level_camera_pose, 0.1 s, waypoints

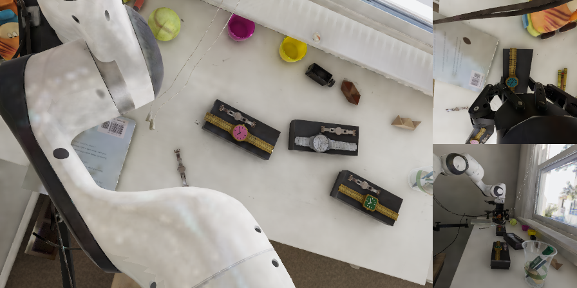R -70 681 192, 0 100 0, -9 0 100, 66. Camera 709, 21 98 7, 98 -21 0
R483670298500600500491500600066

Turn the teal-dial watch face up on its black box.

R481673298499600499490500599025
